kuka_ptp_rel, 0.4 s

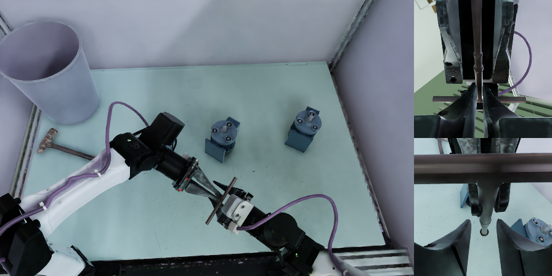R joints 55 48 17 31 -1 -22, 195 -40 219, 55 83 2, 76 -52 39, 30. L joints -39 92 74 -39 66 -102, 163 -44 282, -40 -85 -33, 77 -51 38, 7. Camera -41 -21 926, 47 0 -88, 4 -100 2

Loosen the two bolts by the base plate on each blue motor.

R: PTP_REL {A1 -0.22, A2 0.07, A3 0.17, A4 -0.30, A5 -0.16, A6 -0.03}
R: GRIP(0.0)
L: PTP_REL {A1 0.09, A2 0.01, A3 0.07, A4 -0.24, A5 -0.07, A6 0.21}
L: GRIP(0.0)
